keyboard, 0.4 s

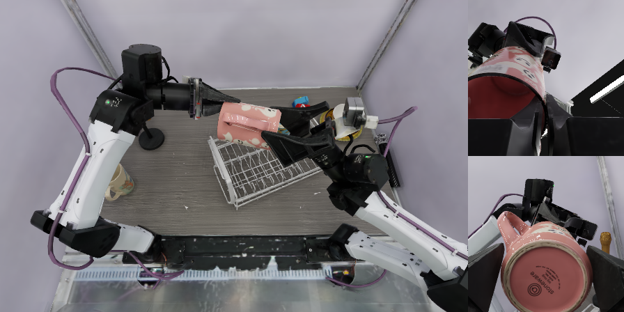R 70 381 295, -69 -62 37, 23 29 93, 88. L -10 375 343, 96 23 13, 11 -79 60, 6. Camera 856, -2 87 49, 100 2 0

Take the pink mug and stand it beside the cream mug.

R> d28 f24 s13 L> s2 x6
